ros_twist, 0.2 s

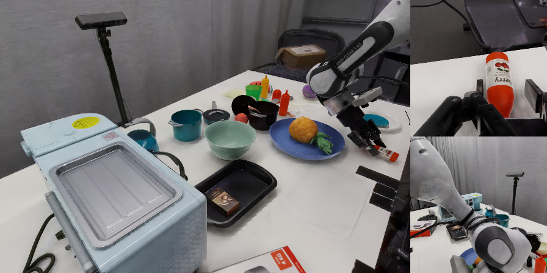R 324 -281 24, -81 14 -57, 16 99 0, 54. Camera 312 577 498, 57 -62 -54, -74 -67 -1

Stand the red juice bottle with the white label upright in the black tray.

twist: {linear: {x: 0.001, y: -0.001, z: -0.003}, angular: {x: -0.01, y: -0.02, z: 0.01}}
gripper: {position: 0.013}
